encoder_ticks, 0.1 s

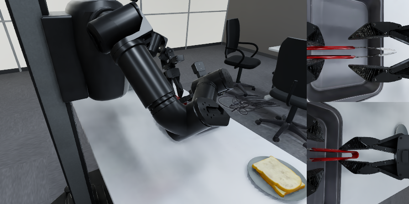R joints -25 -43 40 -112 -12 32 60, 387 -36 135, -1 75 -66, 100 2 0, 50. L joints -40 42 -56 -119 9 56 -55, 386 26 123, 0 -56 -83, -100 1 0, 22. Camera -149 -746 624, 39 78 -49, 89 -45 0
1759,1556,2500,777,1915,2410,2731,50,1592,2528,1416,697,2151,2683,1418,22

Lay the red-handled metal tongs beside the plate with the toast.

1758,1578,2518,801,1931,2400,2723,46,1592,2528,1416,697,2151,2683,1418,0
